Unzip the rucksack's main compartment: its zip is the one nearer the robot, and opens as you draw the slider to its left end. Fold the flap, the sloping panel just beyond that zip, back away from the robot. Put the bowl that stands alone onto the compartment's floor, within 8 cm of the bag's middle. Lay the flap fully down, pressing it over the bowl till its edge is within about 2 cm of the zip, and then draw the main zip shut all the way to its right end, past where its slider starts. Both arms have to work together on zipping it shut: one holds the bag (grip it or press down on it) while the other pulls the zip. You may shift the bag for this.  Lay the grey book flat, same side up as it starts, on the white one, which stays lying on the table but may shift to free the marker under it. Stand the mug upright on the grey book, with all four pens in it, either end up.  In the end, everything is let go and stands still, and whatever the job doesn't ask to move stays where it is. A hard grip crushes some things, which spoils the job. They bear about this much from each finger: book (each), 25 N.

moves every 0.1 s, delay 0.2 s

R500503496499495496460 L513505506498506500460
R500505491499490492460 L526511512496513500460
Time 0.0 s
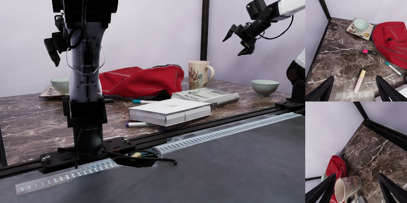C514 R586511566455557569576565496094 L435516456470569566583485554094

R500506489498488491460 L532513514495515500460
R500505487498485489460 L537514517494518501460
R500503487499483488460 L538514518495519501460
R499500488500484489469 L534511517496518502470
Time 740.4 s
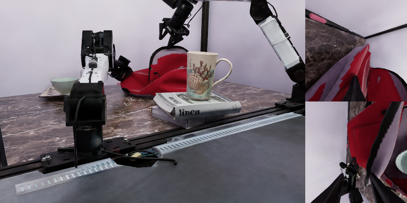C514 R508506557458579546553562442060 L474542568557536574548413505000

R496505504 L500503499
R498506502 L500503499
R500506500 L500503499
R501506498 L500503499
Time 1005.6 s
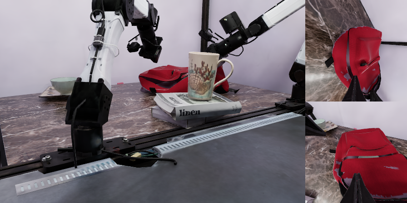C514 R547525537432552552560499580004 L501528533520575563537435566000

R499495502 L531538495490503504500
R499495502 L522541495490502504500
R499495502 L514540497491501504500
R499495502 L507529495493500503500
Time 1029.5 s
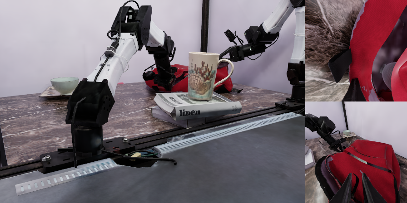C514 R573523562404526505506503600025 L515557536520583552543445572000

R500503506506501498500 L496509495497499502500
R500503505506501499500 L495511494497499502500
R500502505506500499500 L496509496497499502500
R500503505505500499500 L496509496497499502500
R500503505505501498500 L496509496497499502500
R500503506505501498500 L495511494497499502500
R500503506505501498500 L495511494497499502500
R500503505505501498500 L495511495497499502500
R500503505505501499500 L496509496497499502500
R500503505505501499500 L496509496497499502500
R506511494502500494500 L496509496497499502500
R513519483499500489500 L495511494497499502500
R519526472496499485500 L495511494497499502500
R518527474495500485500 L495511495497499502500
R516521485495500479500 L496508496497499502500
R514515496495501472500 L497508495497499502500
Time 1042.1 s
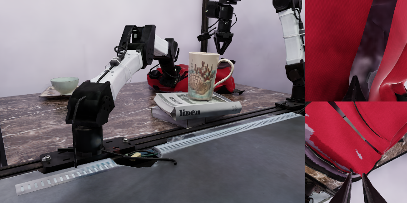C514 R573519560494599512499488599025 L522556552525569568540429558000

R482497480501504496500 L472505476494500502500
R483495482502505497500 L469506475493500503500
R483492483502505497500 L465507477493500503500
R483490483503506498500 L461509477493499503500
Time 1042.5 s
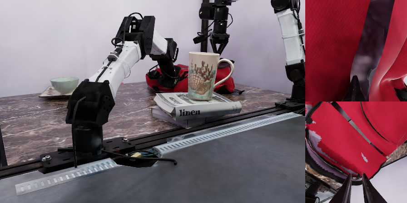C514 R568521554498599511499489599025 L521556547526570566540430559000

R483490483503506498500 L459510477493498504500
R484492483502506497500 L458511476492498504500
R489492488502505498500 L463512481492498505500
R489492490502505498500 L464513480492498505500
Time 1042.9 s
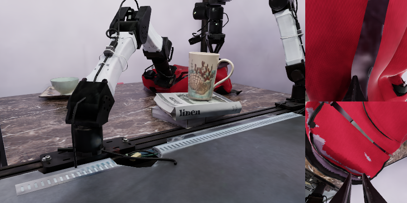C514 R563520548502599512501488599025 L515555542527571565541431560000

R492492490502504498500 L465514480492498505500
R490491490503504499500 L464515478492497505500
R491492491502503499500 L466515480491497505500
R492492492502503500500 L470516484492497505500
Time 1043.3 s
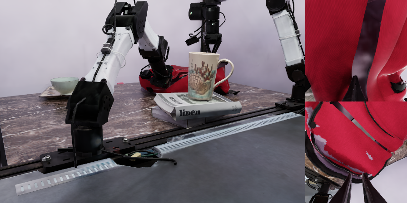C514 R561520545505599512503488599025 L512554540527572564541431560000

R492492494502503500500 L473516486492497505500
R492492493502502500500 L474516486492497505500
R491491492502502499500 L474516486492497505500
R491492492502502499500 L474516486492497505500
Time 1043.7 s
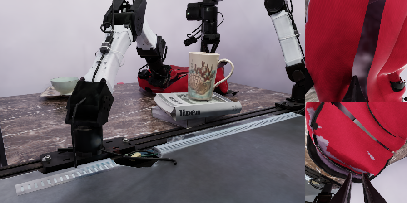C514 R559520543506599511505488599025 L511554539527572564542431560000

R494492494502502500500 L475516487492497504500
R497493495 L480516491493497504500
R498492497 L486515493495497504500
R498492498 L488515494496497504500
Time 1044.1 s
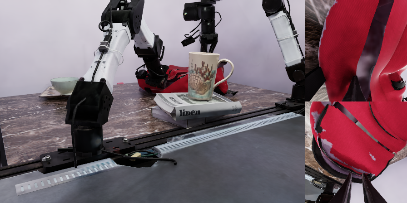C514 R557520542507599511505488599025 L507554537527574562542433562000

R498492498 L488515494496497504500
R498492498 L489515495496497504500
R498492499 L490514496496497503500
R499494500 L490514496496497503500
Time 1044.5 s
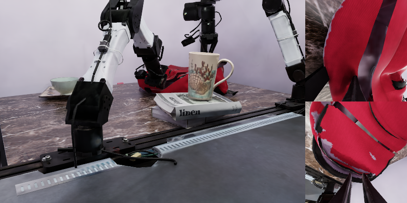C514 R557519541508599512506488599025 L507554537526574562542434562000

R500496500 L490514496496498503500
R500498500 L490514496496498503500
R500498500 L490514496496498503500
R500498500 L490514496496497503500
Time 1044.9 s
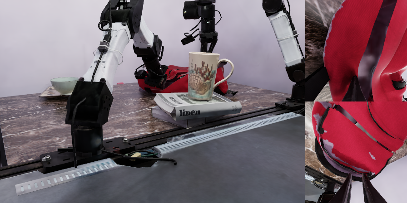C514 R557518541507599513507487599025 L507554537526574562542434562000

R500498500 L490514496496497503500
L490514496496497503500
R500498500 L490514496496497503500
L490514496496497503500
L490514496496497503500
L490514496496497503500
L490514496496497503500
R506500506501498500500 L493514497493496504500
R512502513501497499500 L495514499489495505500
R516503518501496499500 L496514500487494506500
R519506519500496498500 L501514502488494505500
R518508519500496498500 L503514501489495504500
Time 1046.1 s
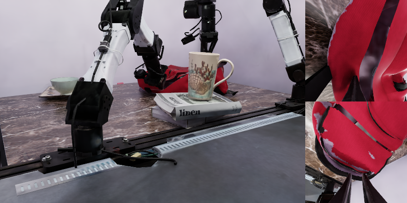C514 R558517542507599513505486599025 L506554537522579557543440567000

R511508514500496499500 L505514500492496502500
R508507512500496499500 L507514499494497502500
R508507511500496500500 L509514499495498502500
R509507512 L510514500495498502500
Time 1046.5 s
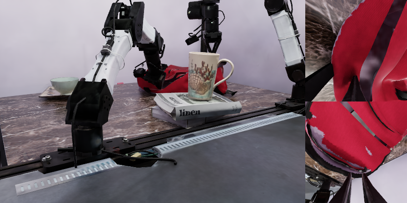C514 R562518546508599513502487599025 L504554538518584552542446573000

R510507513 L511514501494498502500
R509506513500498499500 L512514501495498501500
R509507512 L512514501495498501500
R507507509 L512514501497499500500
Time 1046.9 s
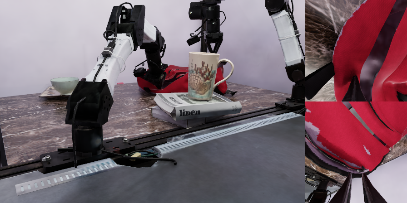C514 R564519548508599513501486599025 L504554538515587547542452576000

R506507507 L512514501
R504507505 L512514501
R504507505 L512514501
R504506505 L512514501
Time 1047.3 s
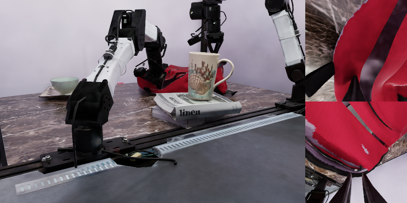C514 R565519549508599513500486599025 L504554538514588546542453577000

R504506505 L512514501
R504505504 L512514501
R502503503 L512514501
R500501502 L512514501
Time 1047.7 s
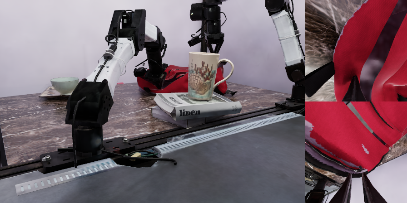C514 R566520550509599513500487599025 L504554538514588546542453577000

L512514501
L512514501
L512514501
L512514501
